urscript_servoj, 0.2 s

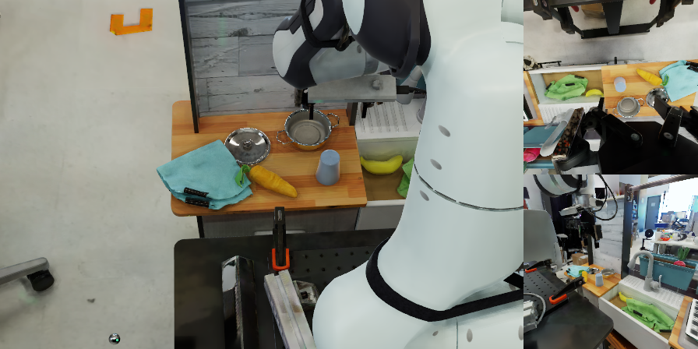R joints -3 20 7 -133 -9 152 12, 517 36 234, -1 -4 -100, 1 100 -4, 84. Camera -259 187 1207, 56 -1 -83, -2 -100 0
servoj([-0.0478, 0.3432, 0.1140, -2.3139, -0.1601, 2.6533, 0.2177])
rq_move(1)

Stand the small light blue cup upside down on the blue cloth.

servoj([-0.0475, 0.4740, 0.0994, -2.2360, -0.1800, 2.7182, 0.2121])
